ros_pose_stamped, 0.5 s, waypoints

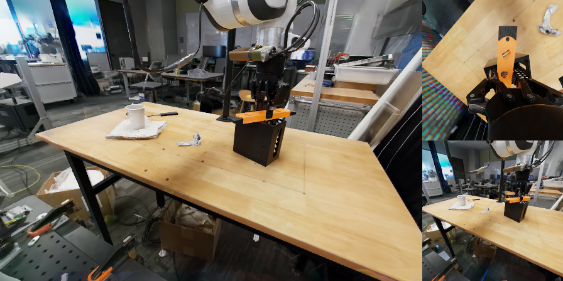R 617 -261 154, -3 -4 -100, 58 81 -5, 41. Camera 68 -374 322, 79 42 -44, 48 -88 3
pose: {position: {x: 0.6174, y: -0.2612, z: 0.1543}, orientation: {x: -0.304, y: -0.952, z: 0.023, w: 0.007}}
gripper: {position: 0.0410}

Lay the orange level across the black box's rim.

pose: {position: {x: 0.6282, y: -0.2534, z: 0.1544}, orientation: {x: -0.285, y: -0.958, z: 0.005, w: 0.001}}
gripper: {position: 0.0199}
